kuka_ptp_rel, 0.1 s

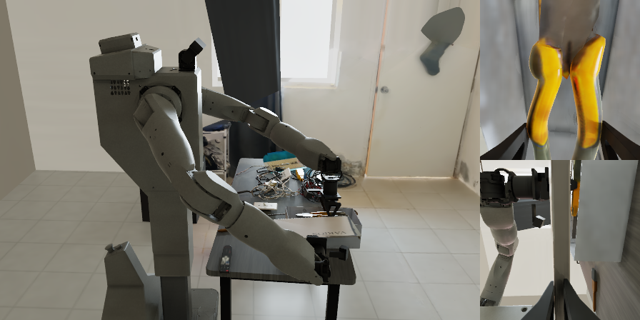R joints -55 -63 93 64 -105 -51 76, 560 -356 164, 14 99 -4, 0 -4 -100, 8. L joints 69 12 -89 -61 -26 -36 69, 664 -83 121, 0 -9 -100, -4 100 -9, 61. Torso joints -275. Base. Camera 292 -1654 931, 0 94 -34, 100 0 0

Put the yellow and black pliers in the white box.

R: GRIP(0.0)
L: PTP_REL {A1 -0.41, A2 -0.83, A3 -0.20, A4 1.80, A5 -1.44, A6 -0.20, A7 -1.72}
L: GRIP(19.6)
